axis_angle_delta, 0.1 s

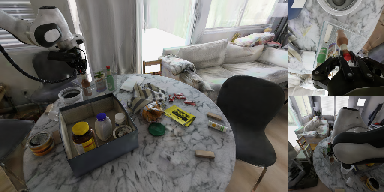R 652 244 185, 25 7 -97, -35 94 -2, 26. Camera 230 -506 551, 67 47 -57, 57 -82 0

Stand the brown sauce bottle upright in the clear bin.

position: 0.1 0.1 -1.6; rotation: 0.84 -0.33 0.43 1.5; gripper: 0.0
